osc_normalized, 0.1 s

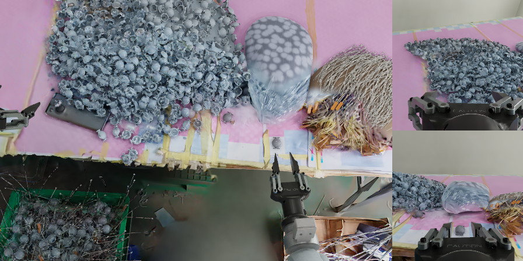R 490 -155 47, 96 12 -26, 12 -99 0, 36. L 533 448 233, 74 -31 -60, -36 -93 3, 101. Camera 121 38 1156, 36 2 -93, 6 -100 0

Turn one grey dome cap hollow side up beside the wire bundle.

[0.019, 0.001, -0.020, 0.000, 0.000, 0.000, 0.29, 0.000, 0.000, 0.000, 0.000, 0.000, 0.000, -1.00]
